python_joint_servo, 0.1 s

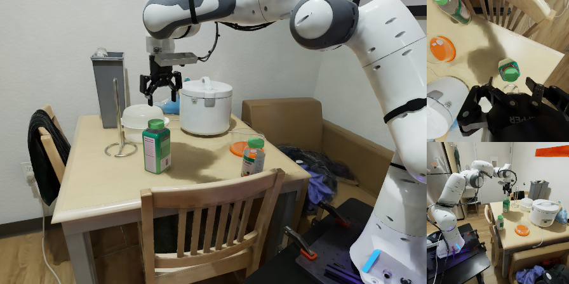R joints 13 38 5 -66 -4 104 16, 712 193 262, 0 -1 -100, 0 100 -1, 87. Camera -60 645 531, 67 -61 -42, -65 -76 5
arm.servo_j([0.219, 0.660, 0.080, -1.146, -0.073, 1.807, 0.275])
arm.gripper.move(0.087)

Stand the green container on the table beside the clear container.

arm.servo_j([0.217, 0.667, 0.081, -1.137, -0.064, 1.805, 0.272])
arm.gripper.move(0.088)
